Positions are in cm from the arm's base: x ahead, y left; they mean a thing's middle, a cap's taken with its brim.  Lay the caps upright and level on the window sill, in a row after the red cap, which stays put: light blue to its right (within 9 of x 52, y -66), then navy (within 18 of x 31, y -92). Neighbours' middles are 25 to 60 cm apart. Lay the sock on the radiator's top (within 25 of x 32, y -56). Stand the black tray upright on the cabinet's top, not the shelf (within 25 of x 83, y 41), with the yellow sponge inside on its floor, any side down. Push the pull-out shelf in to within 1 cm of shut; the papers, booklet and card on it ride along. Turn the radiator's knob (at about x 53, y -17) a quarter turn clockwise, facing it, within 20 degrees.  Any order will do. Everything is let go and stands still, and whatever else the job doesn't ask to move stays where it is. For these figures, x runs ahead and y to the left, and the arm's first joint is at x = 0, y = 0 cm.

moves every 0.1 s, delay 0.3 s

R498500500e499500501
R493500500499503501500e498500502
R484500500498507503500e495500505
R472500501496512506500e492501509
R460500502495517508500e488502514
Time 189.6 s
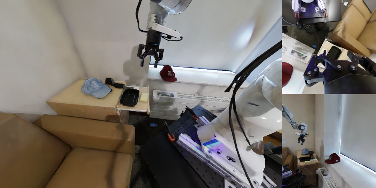C539 R513544362492597477410483460085e589435292

R449500505493521509500e483502518
R440500507490525509500e479504523
R433500509488529510500e475505527
R427500513486533510500e472507530
R423501516483537510500e470509531
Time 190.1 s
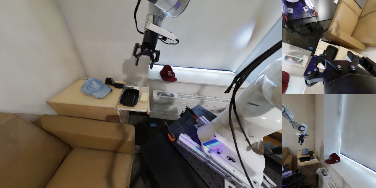C539 R501544361478594473406472479085e586435295

R421501519480540510500e468511532
R420502522477542510500e466513533
R421504526475544510500e465515534
R424506530472546509500e464518534
R428510533469548507500e463520533
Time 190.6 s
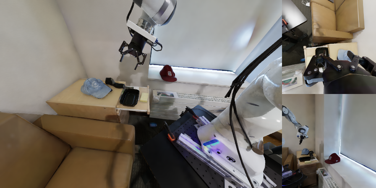C539 R475544365452582470413460529085e578438303

R431514535467549506500e462523533
R436519536464550506500e461526532
R441525537462550505500e461528530
R448531536461550505500e461530529
R455537536460549504500e461532527
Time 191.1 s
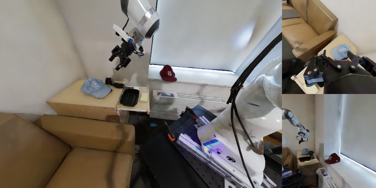C539 R454547373430567477447472580085e567443313

R461542533459549503500e463534525
R467547529458548502500e464535523
R473551525458547502500e466536521
R479553520459545502500e467536519
R484555515460543502500e470536517
